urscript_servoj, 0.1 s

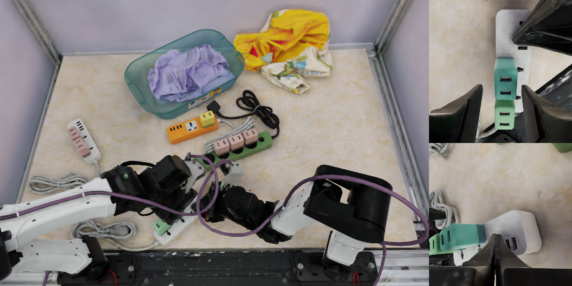R joints 67 95 21 50 12 56, 157 48 47, 53 74 -40, 33 -62 -71, 0. L joints -59 69 46 -42 -7 -12, 136 102 90, 30 -30 -90, -71 -70 -1, 45. Camera -171 -41 951, 50 4 -87, 0 -100 -5
servoj([1.1748, 1.6554, 0.3701, 0.8687, 0.2073, 0.9730]) # right
rq_move(255) # right
servoj([-1.0240, 1.2066, 0.8001, -0.7412, -0.1136, -0.2116]) # left
rq_move(122) # left

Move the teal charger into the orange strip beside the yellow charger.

servoj([1.1725, 1.6838, 0.3903, 0.8926, 0.2258, 0.9685]) # right
servoj([-1.0307, 1.2280, 0.7755, -0.6629, -0.1141, -0.2089]) # left
rq_move(119) # left
